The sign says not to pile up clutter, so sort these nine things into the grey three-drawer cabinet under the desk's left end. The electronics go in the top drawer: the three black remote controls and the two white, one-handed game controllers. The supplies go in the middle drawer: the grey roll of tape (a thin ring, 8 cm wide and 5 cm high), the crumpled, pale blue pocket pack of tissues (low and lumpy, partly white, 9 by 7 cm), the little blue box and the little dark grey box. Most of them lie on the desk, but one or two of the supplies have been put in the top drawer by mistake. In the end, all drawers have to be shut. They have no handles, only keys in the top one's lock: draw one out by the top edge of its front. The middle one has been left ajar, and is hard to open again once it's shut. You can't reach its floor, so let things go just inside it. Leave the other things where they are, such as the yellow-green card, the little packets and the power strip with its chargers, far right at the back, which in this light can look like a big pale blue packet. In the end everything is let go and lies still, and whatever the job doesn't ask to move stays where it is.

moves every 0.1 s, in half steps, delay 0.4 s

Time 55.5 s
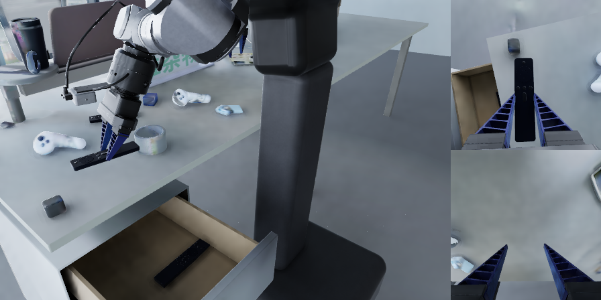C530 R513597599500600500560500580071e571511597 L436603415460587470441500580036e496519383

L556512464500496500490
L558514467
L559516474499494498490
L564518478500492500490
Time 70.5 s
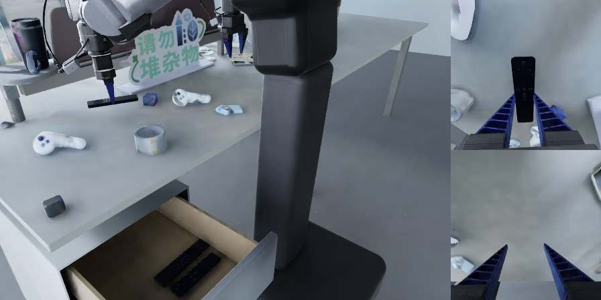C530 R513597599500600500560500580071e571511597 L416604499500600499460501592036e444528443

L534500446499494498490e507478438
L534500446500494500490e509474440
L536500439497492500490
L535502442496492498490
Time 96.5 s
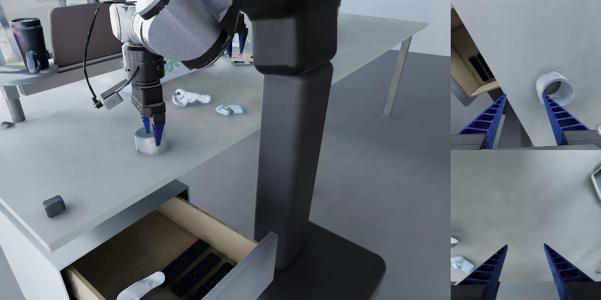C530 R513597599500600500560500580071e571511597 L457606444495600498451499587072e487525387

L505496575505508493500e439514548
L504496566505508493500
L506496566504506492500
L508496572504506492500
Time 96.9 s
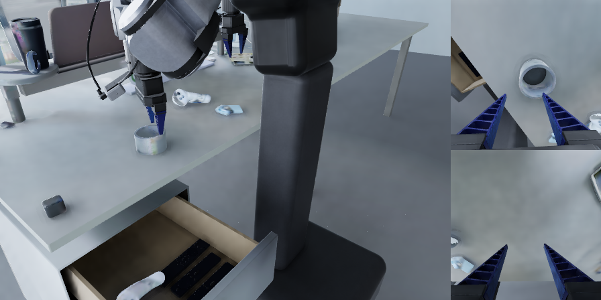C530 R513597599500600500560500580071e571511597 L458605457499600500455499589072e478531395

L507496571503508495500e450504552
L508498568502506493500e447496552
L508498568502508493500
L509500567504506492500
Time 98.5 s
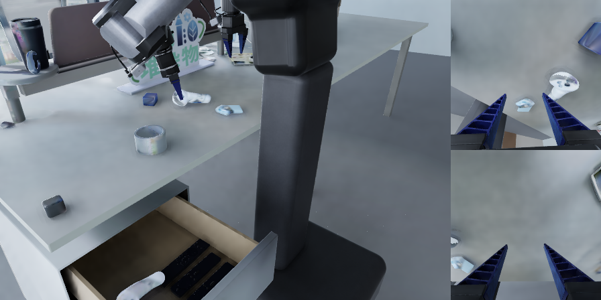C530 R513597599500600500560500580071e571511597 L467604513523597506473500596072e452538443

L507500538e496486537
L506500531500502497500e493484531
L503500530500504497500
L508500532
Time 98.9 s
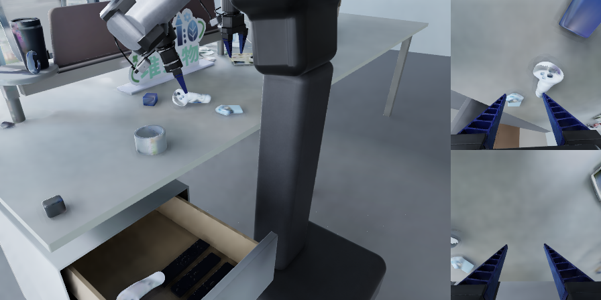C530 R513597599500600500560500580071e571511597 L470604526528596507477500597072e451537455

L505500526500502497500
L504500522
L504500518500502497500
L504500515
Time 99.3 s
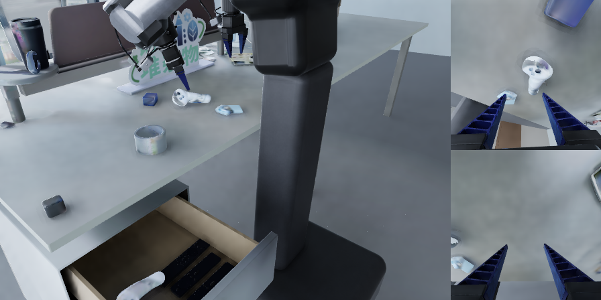C530 R513597599500600500560500580071e571511597 L471604532530595506479500598072e452536462

L504500515
L506498513500502497500e496488514
L504498515e496488514
L497500510
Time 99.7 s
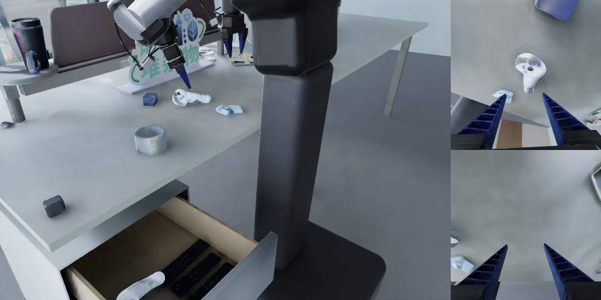C530 R513597599500600500560500580071e571511597 L472604535532595506480501598072e452535466

L502502506
L502500503
hold
hold
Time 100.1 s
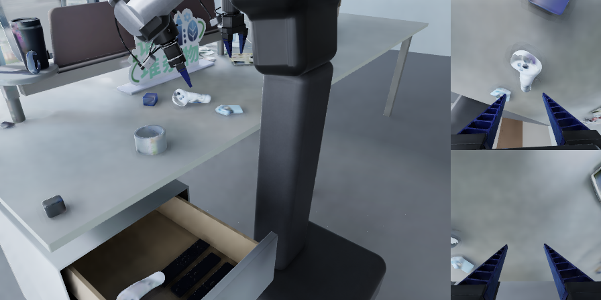C530 R513597599500600500560500580071e571511597 L472604537533594506481501598072e452533469

hold
L500526503502500499509
L501546504502500499509
L502550499500500500506
L502528499
L502522499
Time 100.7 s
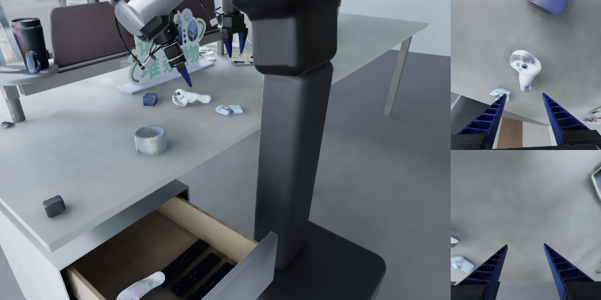C530 R513597599500600500560500580071e571511597 L472605538533594507482499598075e453534469

L501524502
L502526499
L500522497
L502518499
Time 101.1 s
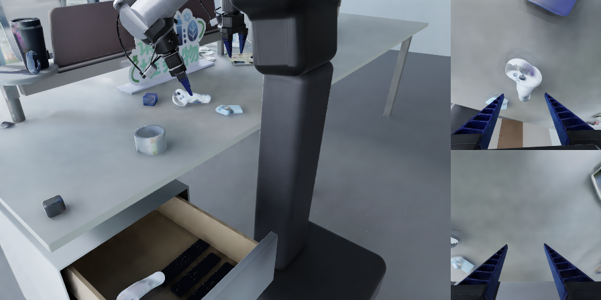C530 R513597599500600500560500580071e571511597 L472612538533594507482499598081e455536470

L502516499
L502514499
L502514499
L502514499
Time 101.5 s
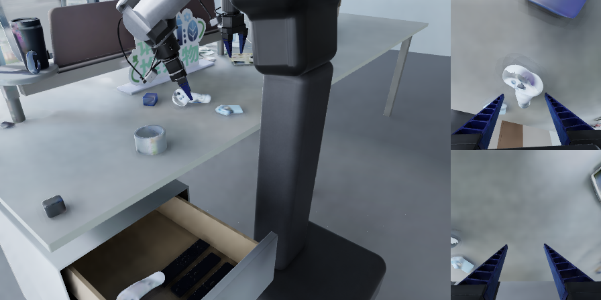C530 R513597599500600500560500580071e571511597 L472616539533594507482499598081e456537471

L502510499
L502506499
hold
hold
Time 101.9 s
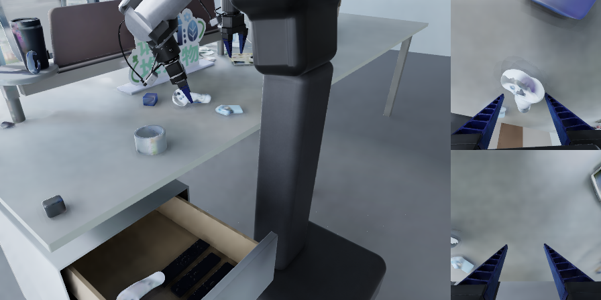C530 R513597599500600500560500580071e571511597 L473619539533594507482499598081e457537472

hold
L500500500500500500460
L500500500500500500460
L500500500500500500460
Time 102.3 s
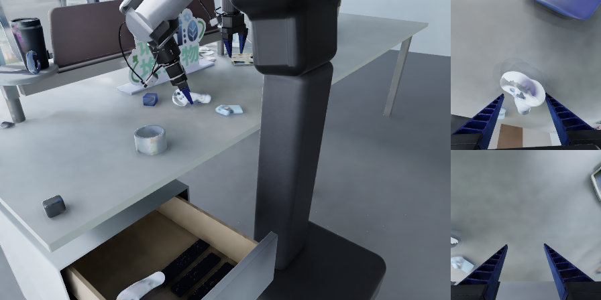C530 R513597599500600500560500580071e571511597 L473619539533594507482499598081e457538472

L500500500500500500460
L500500500500500500460
L500500500500500500460
hold
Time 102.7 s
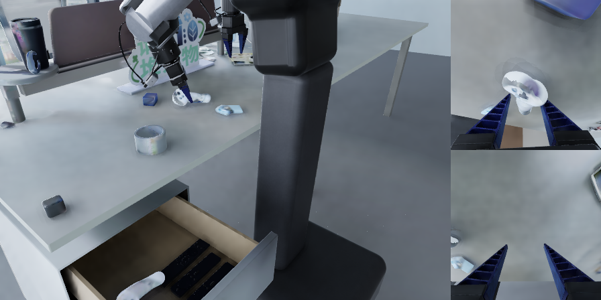C530 R513597599500600500560500580071e571511597 L473619539533594507482499598055e457538472

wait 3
L499454493
L499408483500498500490
L497414467502494503490
L499448450502492503490
L501470443501492502490
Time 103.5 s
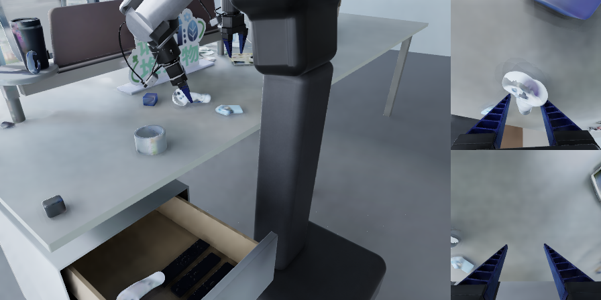C530 R513597599500600500560500580071e571511597 L473617537533594506482501598055e456537469

L500482442504492502490
L501492433507490502490
L499498434504490502490
L499496437506492501490
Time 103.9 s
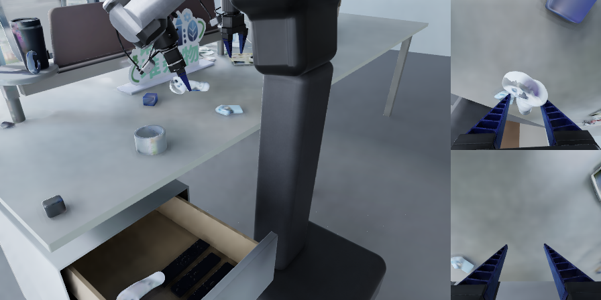C530 R513597599500600500560500580071e571511597 L472604529531595508476499597055e451536457

L499496434508490501490
L499498434506490501490
L501498436507490499490e522492411
L499496434508488501490e529486404
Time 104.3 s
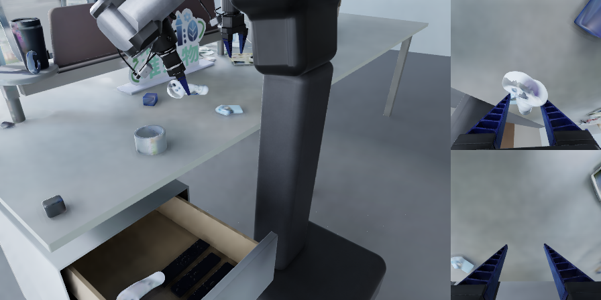C530 R513597599500600500560500580071e571511597 L472604517529595513470496595055e450536442

L499500434507490502490
L499498437508490501490
L498498430508490501490
L500498432504490502490
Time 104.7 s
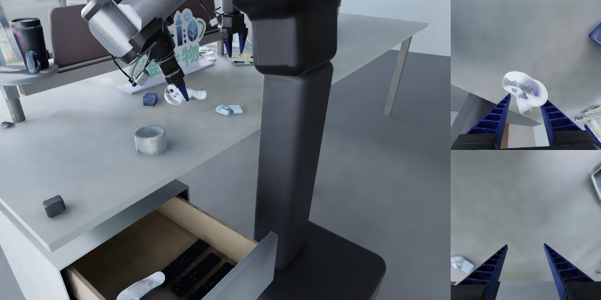C530 R513597599500600500560500580071e571511597 L472604502527594521462490592055e453533422

L501498433504490502490
L500500432504490502490
L501502433501490502490
L499500434500488503490
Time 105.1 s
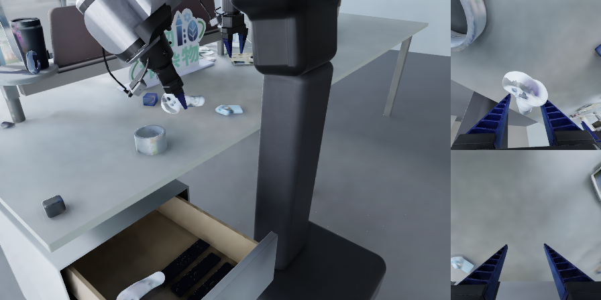C530 R513597599500600500560500580071e571511597 L471604489524593528456485588055e459525405

L498500430500488503490
L501502433497490502490e533446461
L501502433494486502490e534452468
L500502432494484502490
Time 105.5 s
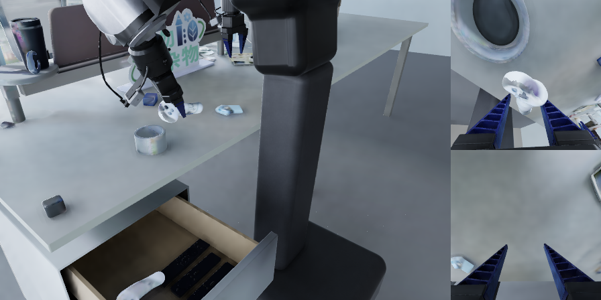C530 R513597599500600500560500580071e571511597 L471604476520593532449482584055e465514393

L501502433494486502490
L499502434491486502490
L498504430488484501490
L499504434489484499490
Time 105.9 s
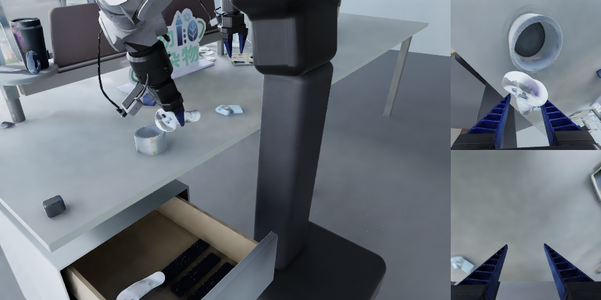C530 R513597599500600500560500580071e571511597 L470605462515594531441483579055e471503386

L499504434489482499490
L497504428486482498490
L498506433486484498490
L498506436486484498490e533488490
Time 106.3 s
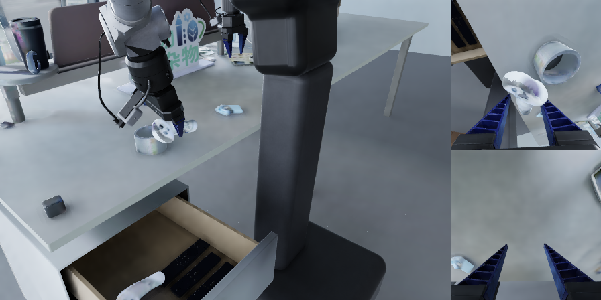C530 R513597599500600500560500580071e571511597 L471606448512596526433488573055e476494383

L497506431484482500490e534490488
L498506436484484500490
L498506436486484498490
L498506430485484497490
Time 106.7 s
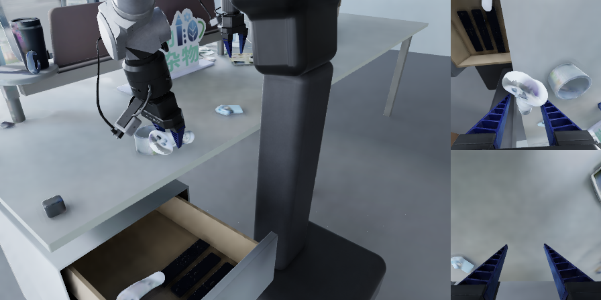C530 R513597599500600500560500580071e571511597 L470607436510598519426495567055e480489381

L498506433485486497490
L498508436488488497490
L497508431489488499490
L496508434487490500490
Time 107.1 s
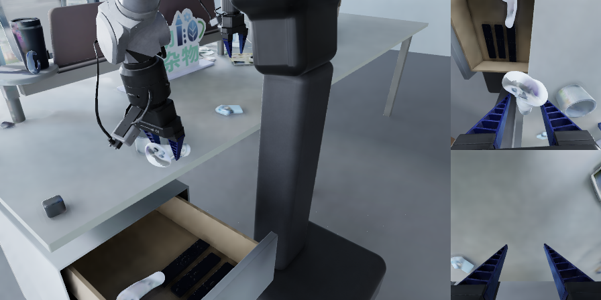C530 R513597599500600500560500580071e571511597 L470608423510599510419502558055e485487380

L498508436492494499490
L498508430494498499490e519498495
L500508432e519500495
L498512436497500500490
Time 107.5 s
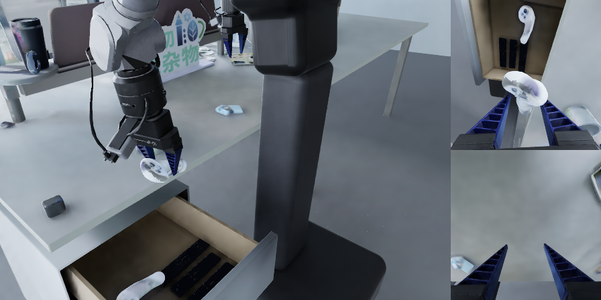C530 R513597599500600500560500580071e571511597 L469610407511599500414509550055e488485379

L498516433498504501490
L501516436
L501528443497502502490
L500540444497506502490
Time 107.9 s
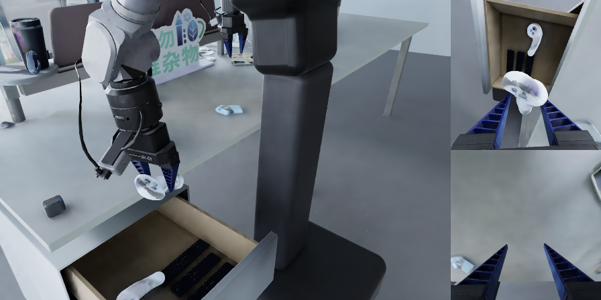C530 R513597599500600500560500580071e571511597 L469612394511599498414511550055e490485379

L503540452498506501490
L503548462498504501490
L505560468497506502490
L506558475497506502490
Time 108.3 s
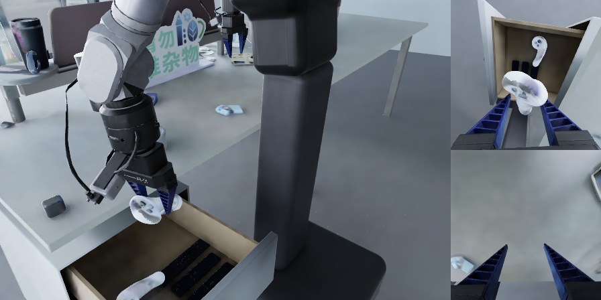C530 R513597599500600500560500580071e571511597 L470617381510599496416510554055e493490378

L506560485500506503490
L507568489500508503490e517570509
L507564492498506501490
L506564495498504501490
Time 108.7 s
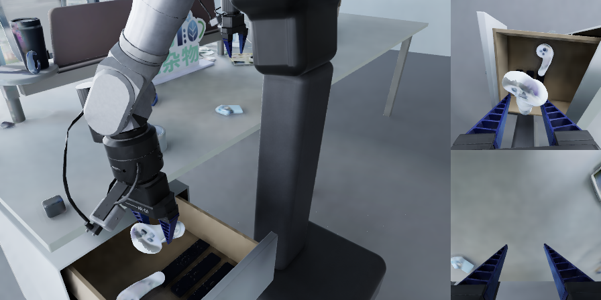C530 R513597599500600500560500580071e571511597 L471628374508599493418510557055e495500378

L504568492500506503490
L506564495
L503562495498502501490
L500564497
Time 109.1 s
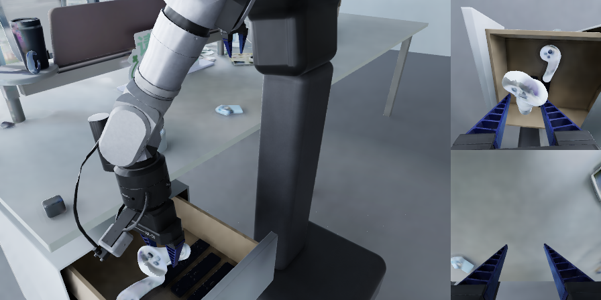C530 R513597599500600500560500580071e571511597 L473640372507600493421510561055e497511380

L502560499
L499536498
L498528497
L496530498
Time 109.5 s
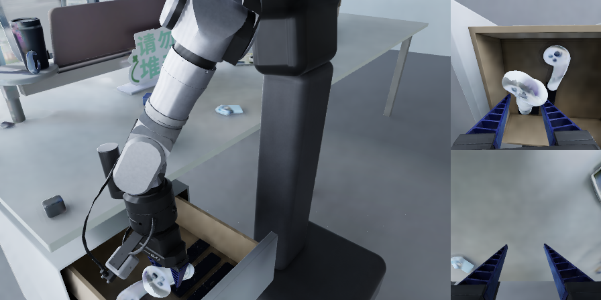C530 R513597599500600500560500580071e571511597 L474653371505600492423509563055e498523384

L497532502
L496524501
L497518500
L496514501
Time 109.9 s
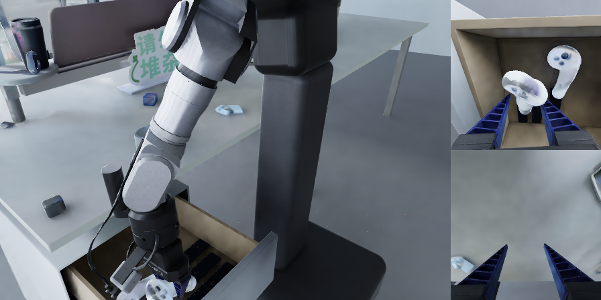C530 R513597599500600500560500580071e571511597 L475661370505600492423509564055e497532390

L497514502
L496512501
L496512501
L497512500
